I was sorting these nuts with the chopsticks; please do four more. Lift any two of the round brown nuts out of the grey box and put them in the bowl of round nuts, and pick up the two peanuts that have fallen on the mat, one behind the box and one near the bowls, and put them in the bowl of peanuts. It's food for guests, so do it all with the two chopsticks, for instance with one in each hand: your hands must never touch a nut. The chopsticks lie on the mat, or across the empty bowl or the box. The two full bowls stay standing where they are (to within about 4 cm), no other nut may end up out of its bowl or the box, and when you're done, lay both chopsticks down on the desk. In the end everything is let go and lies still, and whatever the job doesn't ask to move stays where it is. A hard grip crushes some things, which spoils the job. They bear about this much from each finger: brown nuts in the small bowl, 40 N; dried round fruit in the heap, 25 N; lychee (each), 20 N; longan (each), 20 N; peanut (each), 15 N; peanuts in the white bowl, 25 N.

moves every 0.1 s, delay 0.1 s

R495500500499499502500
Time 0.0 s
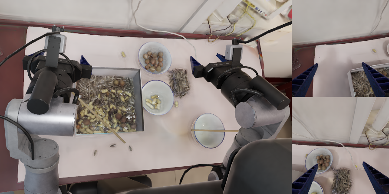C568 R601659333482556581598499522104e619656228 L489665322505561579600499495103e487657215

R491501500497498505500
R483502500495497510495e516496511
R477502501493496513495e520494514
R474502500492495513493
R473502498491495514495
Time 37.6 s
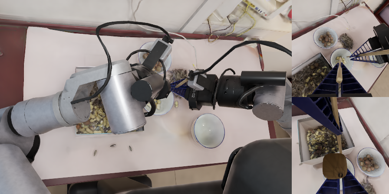C568 R568663302430568520520491598007e665619245 L556651306553572545580473447006e468630258

L498501501
L498501501
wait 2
R507500500499502501494 L506500501500500501500
R514500501498504502494 L513499501499499502500
R525500503497508504494 L526498500497499503500
R532500504497511506494 L533499501496498504500
R527501503498509504494 L527499501497499503500
R527501502497509504494 L527499502497499504500e526483520
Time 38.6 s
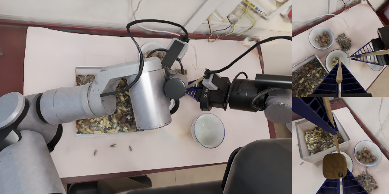C568 R578663303428565525531497595007e670616236 L566650306549576543583475450006e480627266

R531499503497510505494 L532499502496498504500e532477522
R533501504497510505494 L532498501497499504500
R533503504497511505494e501504472 L531502502497498505500
R535506505496512506494e498508471 L534504502496498505500
R522504502497508504494 L521503501498499503500e517477511
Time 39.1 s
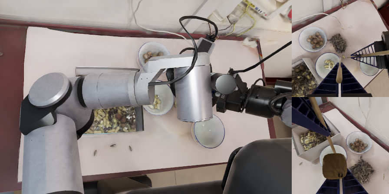C568 R594663304427559535547506588007e673615223 L583650307542582539586478455006e496620274

R513511503498505502494 L510510502499499502500e503481508
R510517503499504502494 L508518504499499503500
R508524502498505502494 L508523501
R503522501498503501494 L504521501
R501517500 L501518500499500501500e498497501
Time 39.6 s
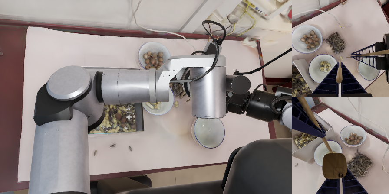C568 R600671306428558539554511583007e671619217 L589657308538584538588479457006e502615276

R501513502500502500494 L501514500e498494503
R501512502 L499511503
R501511500499501501494 L500510501499499501500
R501508501e494510498 L501509500
R500507500e495509498 L502507499
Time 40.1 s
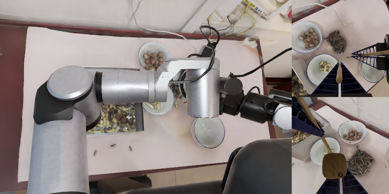C568 R601677306429558540556512582007e669622217 L589664308537585537588480458006e501615276

R500504501 L501505500e498495502
R500504501500501500494 L501505500e498493503
R500505501 L499506501
R500506501 L500507500
R500505501499501500494 L500505501
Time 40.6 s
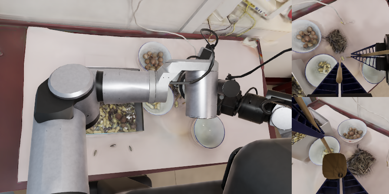C568 R601680306429558540556512582007e668624216 L589667308537586536588480458006e501614276

R500502501 L500502500
hold
hold
hold
R500501499 L500502498500500500509
R499502498 L500502498
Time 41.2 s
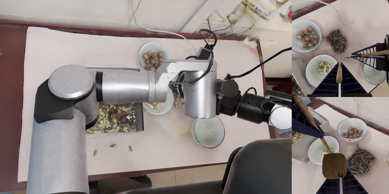C568 R601681306429558541557513581007e667625216 L589667308537586536589480458006e501615276

R499505497 L499505497
R498507497501500501494 L499507497
R499511497 L499510497
R499512497 L500510498e498498501
R499510498 L501509498e500496502
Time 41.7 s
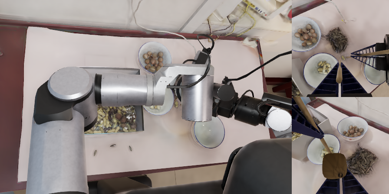C568 R601684305429557541557512581007e666627215 L589671307537586536589480458007e500616276

R499507500 L501506499
R497504501 L502504499
R496501502 L504501499
R496500501 L504500499
R496499501e496506500 L504500499
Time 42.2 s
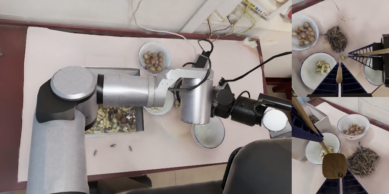C568 R600687306429557541557513581007e665628215 L590673306537586536588480458007e501615276

R497499501e496505500 L504500499e503492503
R498498502 L503499499e503491504
R499498501 L502498500
R499498500 L502499499
R499496500 L502496499
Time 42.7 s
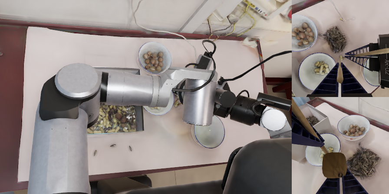C568 R599686306429557541557513581007e664629216 L592673306537586537589480458007e502613277

R499493500 L502493499
R500487500 L502487499500500500506
R500482500 L502482499e501485505
R499483500 L502483500e500484505
R499487499 L501486500
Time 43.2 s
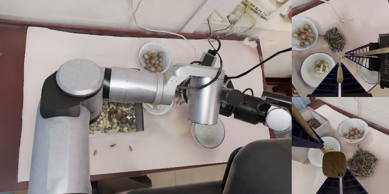C568 R599681306429557541557513581007e666627216 L592667306536586537589480459007e503610278

R499493498 L501492499
R499497499 L501496500
hold
hold
R499491499 L501491500
R499483499 L501483500
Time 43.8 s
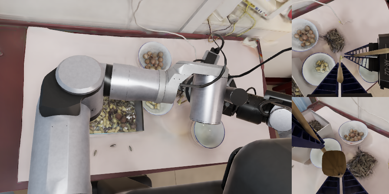C568 R598678306429557541557513581007e667625216 L592664306536586536589480458007e502607279

R495472500 L496471501501501499500
R490464499501500499494 L492464501501502499500
R479472499503500498494 L481472502502504498500
R470484498504499497494 L471484501503505497500
R472490497503498498494 L474493499502504497500
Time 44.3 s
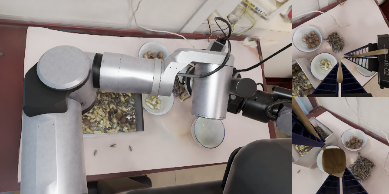C568 R593665306431558543559510580007e670621218 L586651306539584537587479454007e496601280

R472496498503499498494e492513511 L475500498501504497500
R468503499503500498494e487521513 L470505498501505497500
R468503497502499499494 L472506499502504498500
R475512498501499499494 L478514499501502498500
R478522499501499499494 L480523499501502499500e476521485
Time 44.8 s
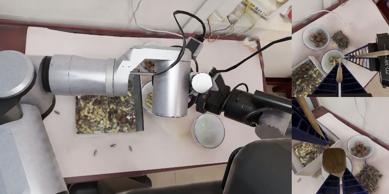C568 R578666306433559545559504581007e666627224 L572652306546581537582477447006e477604276

R483526499 L482528499e483522486
R489524499 L489525499
R495515500 L492517500
R499508499 L494510500
R502503499 L496504502
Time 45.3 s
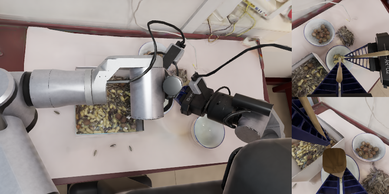C568 R572675305433559545558504581007e660634224 L565662306547580536581477446006e470611271

R503501498 L495503502
R504494498 L495496503
R503488499 L496490502
R502478499 L498478503
R501469499 L499469501
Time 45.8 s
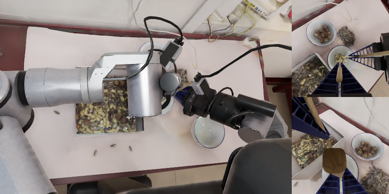C568 R574673304433559545558504581007e662633224 L564660307547581536581477446006e469610270

R500471501 L500472502
R500479502 L500480502
R500489501e499501503 L499490500
R500496501e497503500 L499496501e501503500
Le501505499
